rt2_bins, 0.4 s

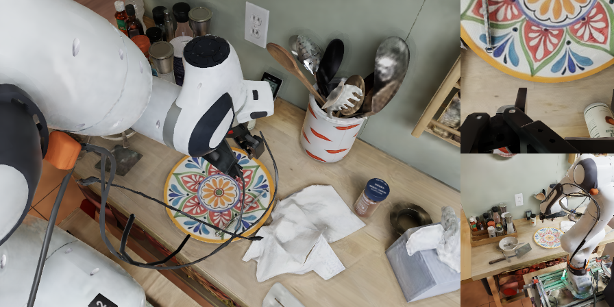R 433 15 124, 26 -1 -97, 7 100 1, 77. Camera 15 -271 821, 46 34 -82, 60 -80 1

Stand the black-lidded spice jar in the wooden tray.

0 163 152 138 125 109 131 35
